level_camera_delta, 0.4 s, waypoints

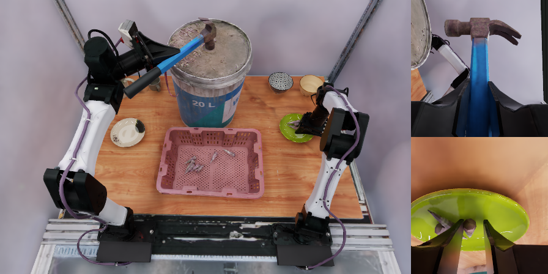R 388 952 599, -4 100 0, -44 -2 -90, 27. L -91 478 549, 87 -10 49, 0 -98 -20, 25. Camera 968, -2 86 51, 100 2 0

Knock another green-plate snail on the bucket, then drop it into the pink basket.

R499501500500500500473 L500500500500500500475
